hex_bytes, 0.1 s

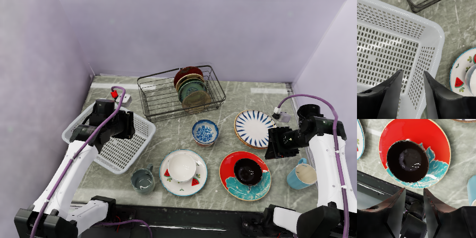R 333 716 318, -31 91 28, 94 27 19, 30. L -200 712 425, 25 71 66, 96 -11 -24, 36. Camera 903, -1 83 55, 100 1 0

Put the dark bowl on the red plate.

done
